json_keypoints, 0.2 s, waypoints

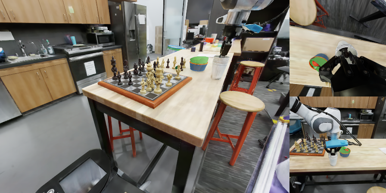R 388 -352 110, 8 4 -100, -39 92 1, 26. Camera 156 423 273, 65 -58 -49, -68 -74 -2
{"arm": {"points": [378.2, -357.3, 230.0, 396.8, -373.5, 110.4, 378.8, -331.4, 110.6]}}

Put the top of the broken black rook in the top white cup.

{"arm": {"points": [379.6, -359.1, 232.0, 393.0, -363.7, 112.4, 385.1, -345.3, 112.5]}}
